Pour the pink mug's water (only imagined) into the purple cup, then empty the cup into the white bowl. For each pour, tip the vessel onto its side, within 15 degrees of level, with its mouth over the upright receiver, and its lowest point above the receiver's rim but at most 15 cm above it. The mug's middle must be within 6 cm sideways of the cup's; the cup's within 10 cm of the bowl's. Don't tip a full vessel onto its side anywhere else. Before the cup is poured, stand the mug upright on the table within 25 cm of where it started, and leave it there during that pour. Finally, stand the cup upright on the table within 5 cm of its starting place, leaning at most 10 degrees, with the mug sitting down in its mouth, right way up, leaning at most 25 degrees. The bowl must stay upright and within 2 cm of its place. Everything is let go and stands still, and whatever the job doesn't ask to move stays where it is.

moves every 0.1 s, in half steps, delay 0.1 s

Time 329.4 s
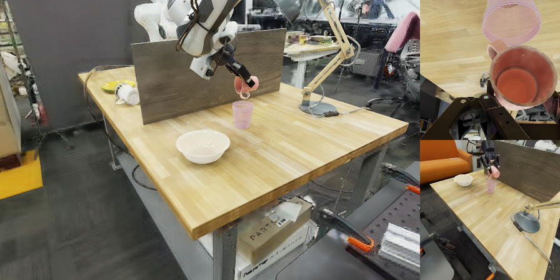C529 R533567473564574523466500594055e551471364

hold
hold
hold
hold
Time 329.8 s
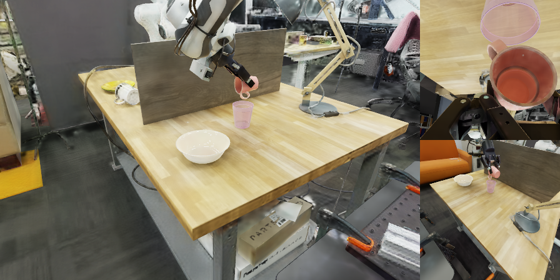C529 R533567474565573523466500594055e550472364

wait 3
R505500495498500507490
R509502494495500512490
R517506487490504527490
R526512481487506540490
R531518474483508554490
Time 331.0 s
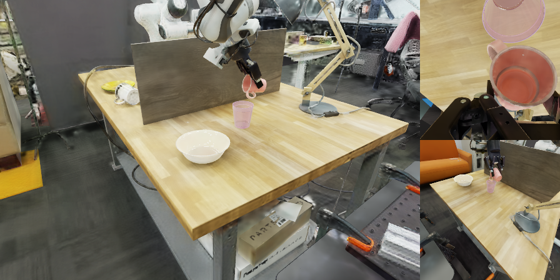C529 R541569474544589513471500596055e560461367

R515522430484510568490
R511524423488512567490
R510526417490512566490
R510524417489514565490
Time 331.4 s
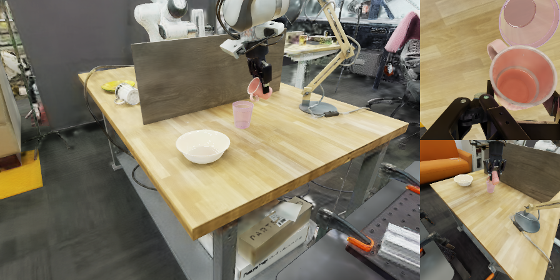C529 R545574468513599503476500597055e573450369

R514520418491514564490
R517516421491516562490
R520514425493516562490
R523514428494516559490
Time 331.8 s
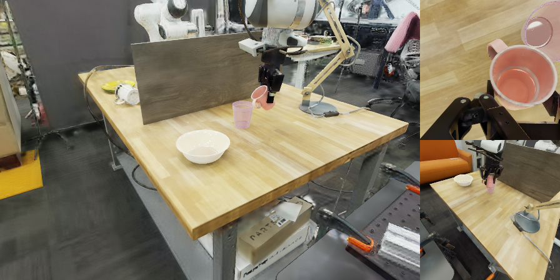C529 R546579458482598495481502598055e583445370

R526516432496516559490
R531524436496516557490
R534534440497518554490
R538546445496516550490
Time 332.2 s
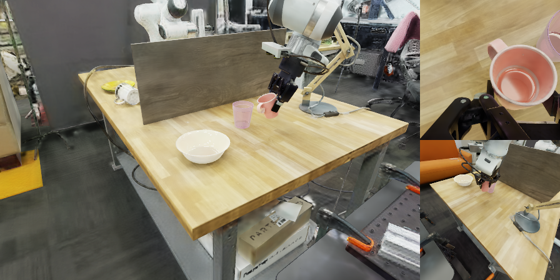C529 R549583452457590493486501599055e591443372

R533548450497514544490
R529550460497512536490
R521550470497510528490
R513546476497508519490
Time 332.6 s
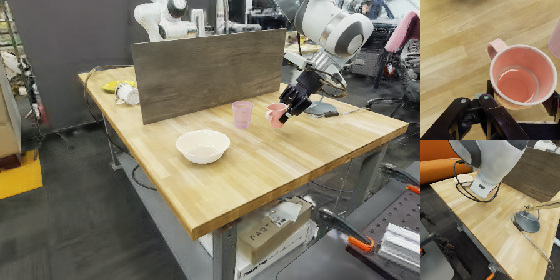C529 R553589446437578494490499599055e597444377

R507540480495508514490
R504534484496508509490
R503528489496508509490
R504524493498510507490
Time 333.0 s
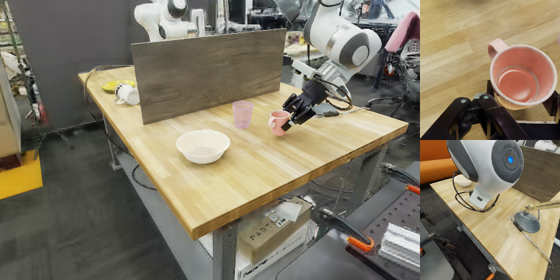C529 R555594443432573494490499600055e599447381

R505524497497510505490
R506526499497508503490
R503528497497508503490
R503524497496508501490
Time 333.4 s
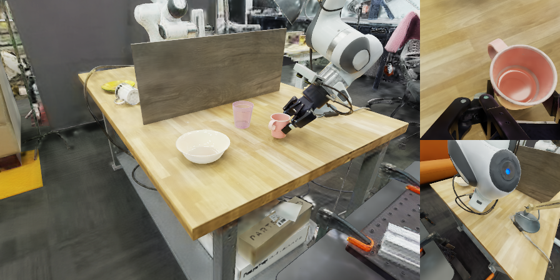C529 R555596443430571494491499600055e599449383

R503518497496508501490
R503514497498508500490
R504510499498508500490
R503510497498508500490
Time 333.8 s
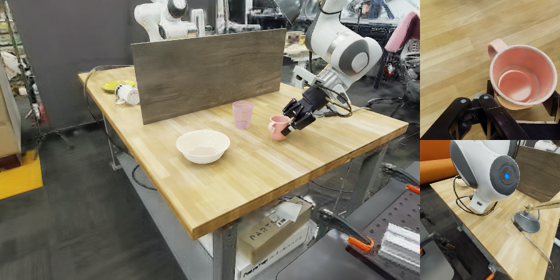C529 R555597443430571494490499600055e599450384

R505510497496508501490
R505510497498508499490
R507508496498506499490
R505506497
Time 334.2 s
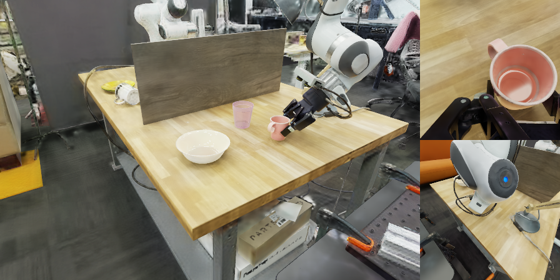C529 R555598443429570495493500600055e599451385

R503502495
R503500495
R501500498
hold
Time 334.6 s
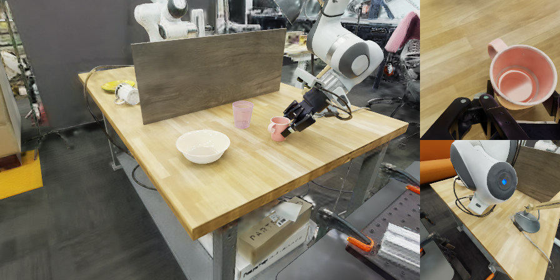C529 R555599443429570496494500600055e599451385

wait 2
R501498498
R503498497
R503498497
hold
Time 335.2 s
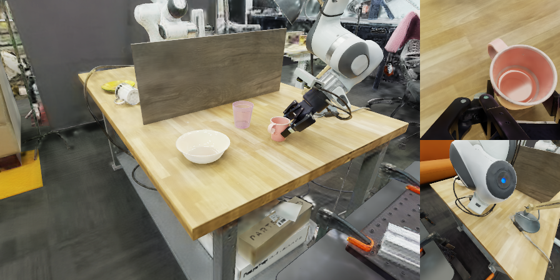C529 R555599443429571496494500600055e599451385

hold
hold
hold
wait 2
R500498500500500500532
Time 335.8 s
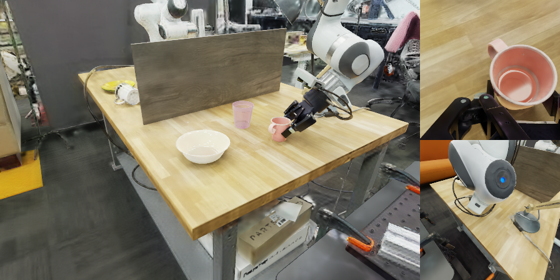C529 R555599443430571496494500600055e599450385

R500498500500500500532
R509488502500500500532
R519478503500500500524
R542454504500500500515
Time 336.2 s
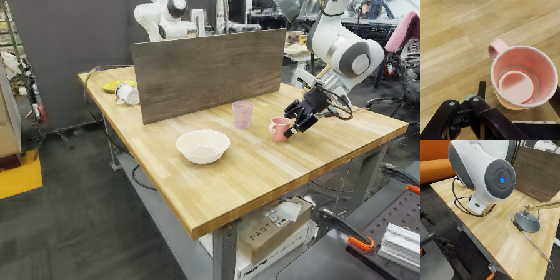C529 R556598443430571496495500600077e600450384

R565432502498498500506
R565418506
R561410512
R518424529497496505500
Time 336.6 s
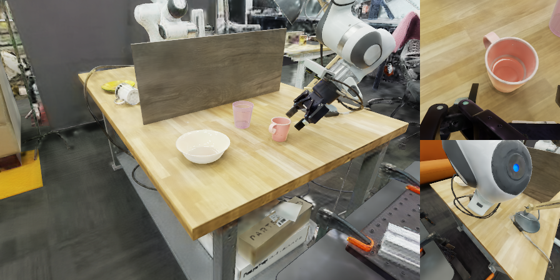C529 R565589446431572498496499600087e602445380

R480444542497496505500
R459466541497496503500
R443484552494494501500
R432494558494494501500
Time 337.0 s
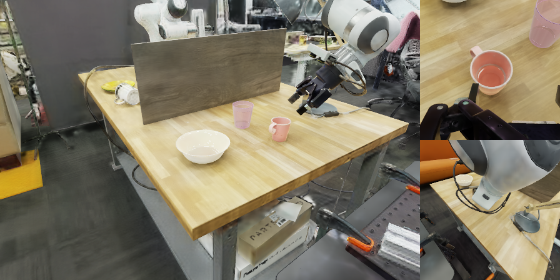C529 R562581452430571500497498600087e603443377

R426500568494492501500
R442510558496492499500
R446516557496494499500
R454518553496494499500
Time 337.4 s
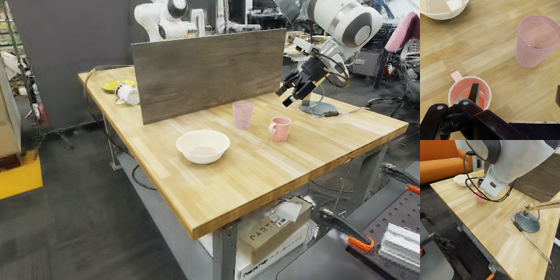C529 R553578459429570499497498600087e601444379

R455518552496494499500
R459518550496494499500
R466518544496494499500
R472518536496494499500
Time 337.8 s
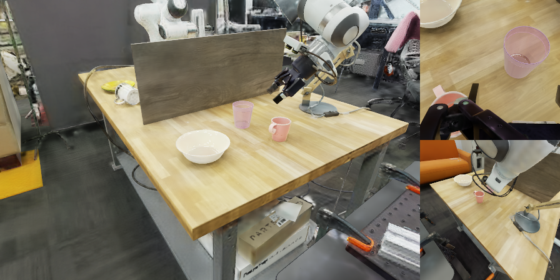C529 R548578464429570499497498600087e599447381

R477518531496494499500
R480518526496494499500
R479516524496494499500
R479516524496494499500
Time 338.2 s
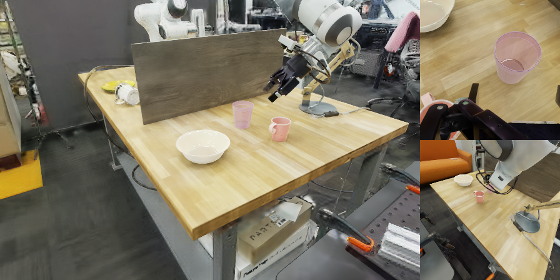C529 R545578467429570499497498600087e598449383

R479516524496494499500
R482516519496494499500
R487518516496494499500
R492518510496494499500
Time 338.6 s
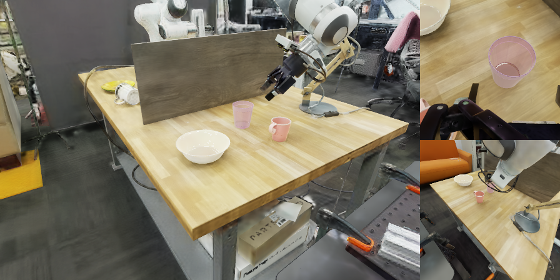C529 R543577470429570499497498600087e597450383

R494518510496494499500
R496518507496494499500
R496518507496494499500
R493514506496494499500
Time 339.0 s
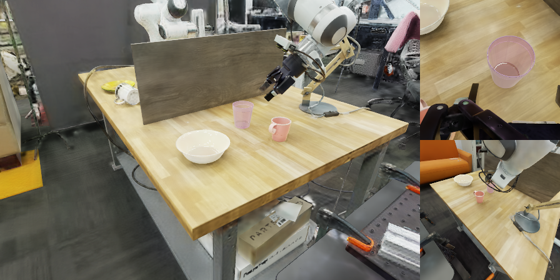C529 R543578470429571498496499600087e596451384

R495510505
R497504505
hold
R502496500
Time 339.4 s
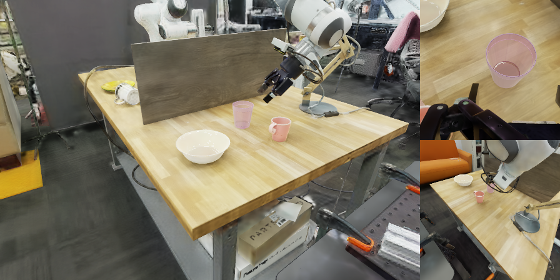C529 R542580471430571495494501600087e596453386

R504496499
R503496497
R501496498
R501496496
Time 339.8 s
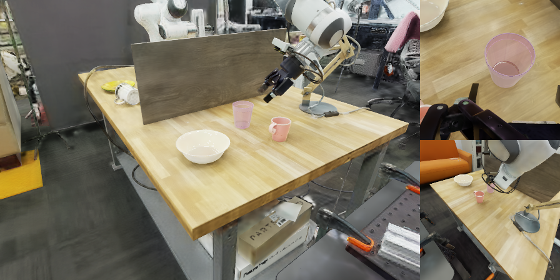C529 R542580471430571495494501600087e596453386

R499496496
R499496496
R501496496
R501496498
R488510495
R474524494
R453546493
R441568494
R449568503
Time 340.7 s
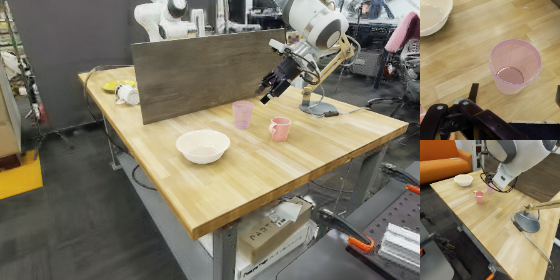C529 R538582469429570493492502600087e595454387

R449570511506506499500
R449568519506506499500
R456558521508506500500
R462550522508504500500
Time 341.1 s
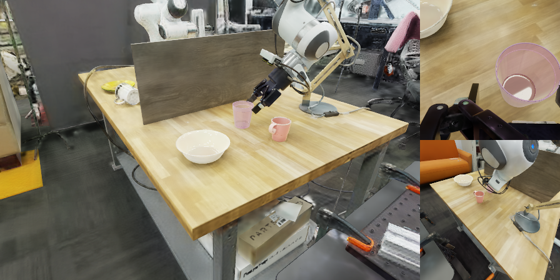C529 R531589467429570492492503600087e592458389

R477538522508504498500
R487528522508504498500
R491522521508504498500
R493518520506506499500
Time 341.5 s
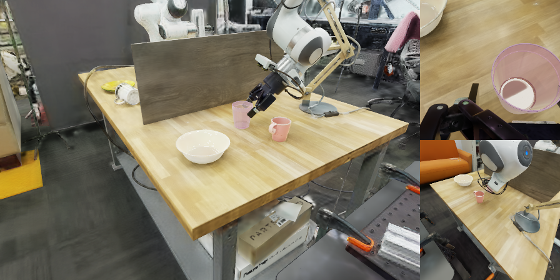C529 R528592467429570492492503600087e591461391

R492518518506506499460
R492520517506506499460
R493516512506504499460
R496510507504500499460
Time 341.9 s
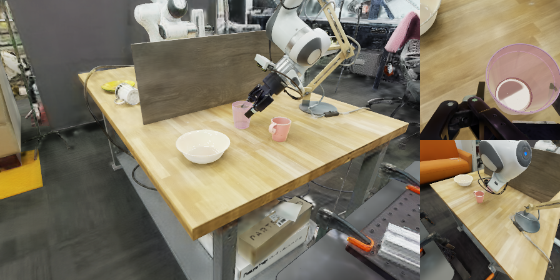C529 R527593469429570495494501600069e590462391

R501492504504500499460
R503476503502500500460
R499440496502500500460
R498404490
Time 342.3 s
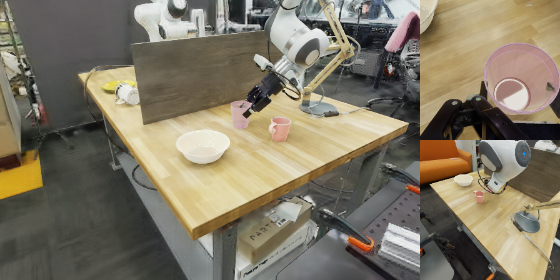C529 R526592470429570496494500600068e590461390

R496390483
R499390471
R509422463495500495490
R517454461493498496490
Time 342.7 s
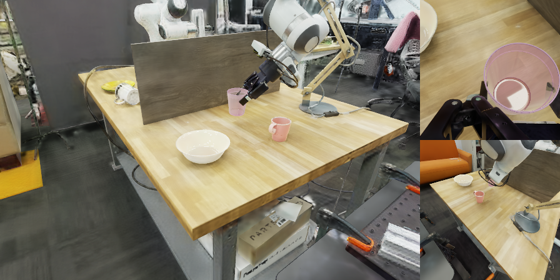C529 R523579472428569499495497600068e590456387

R522478464492498494490
R523492467493498496490
R520492472493498496490
R518490475495498495490
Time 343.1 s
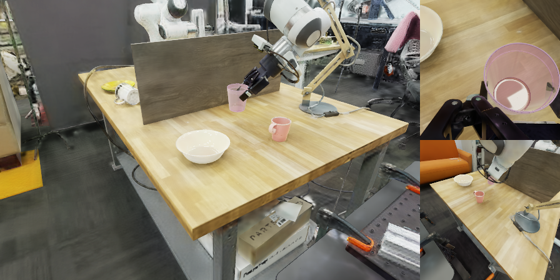C529 R523577470428570498495498600068e591453384

R513486478495498497490
R508484482
R503488489
R500494494
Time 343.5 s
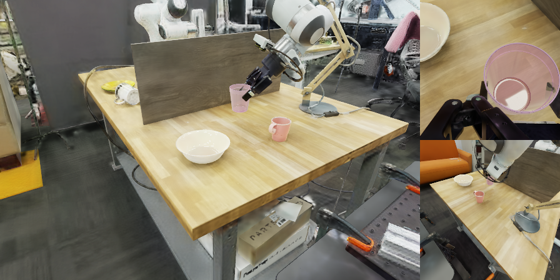C529 R525576467429571496495500600068e591451383

hold
R499506502
R499506502
R499506504
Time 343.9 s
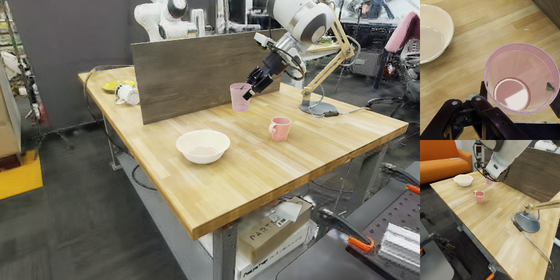C529 R525576466429571496494500600068e591450382

R497504505
R497504505
R497504505
R497504505
R497504505
R494504491501498496490
R488502478502496491490
R480500452502494485490
R474496428505494478490
R477492423506494476490
R478484413506494474490
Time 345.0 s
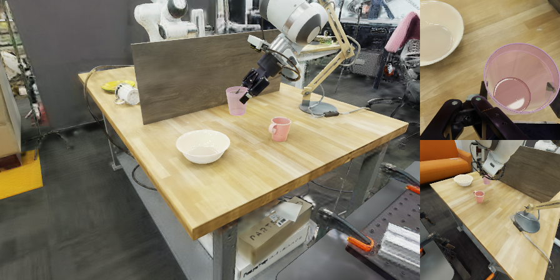C529 R520577459435576492489501599068e588449379

R483478407508494473490
R487478408508494473490
R489478406508494473490
R488478404508494473490
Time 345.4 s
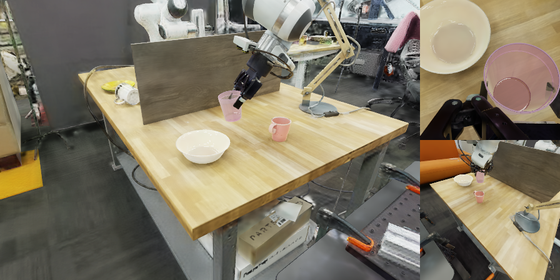C529 R515577448444582490484501599068e585445372

R489478408508494473490
R487480408510494473490
R485480409512494472490
R488480419510494475490
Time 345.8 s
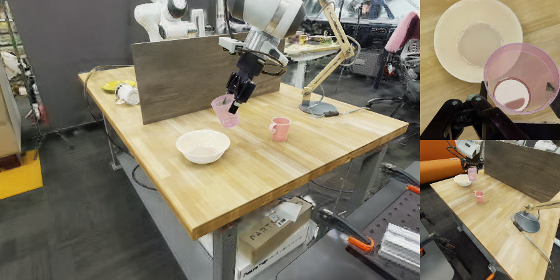C529 R511576434456589489479502598068e583441364

R489482433513492470490
R491482449516488465490
R491484473519486460490
R489486488520484458490
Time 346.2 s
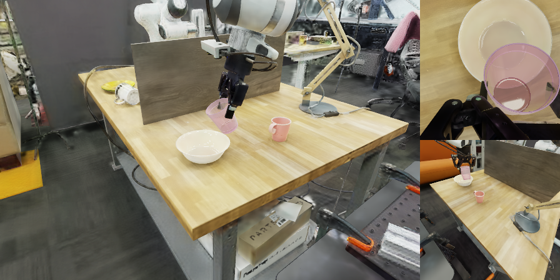C529 R508575424474596491472502596068e581439357

R485490500518482456490
R482492509518482456490
R479500516520482456490
R478508520520482456490
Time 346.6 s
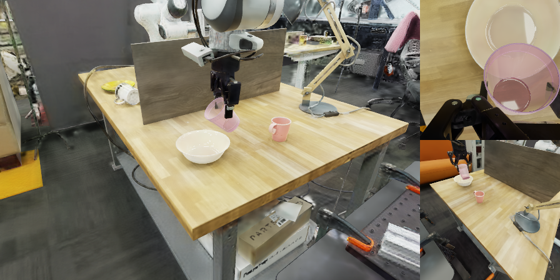C529 R508573422497600499463500593068e576439353

R478514518522480455490
R476516518522480455490
R475516515523482453490
R474514513525486452490
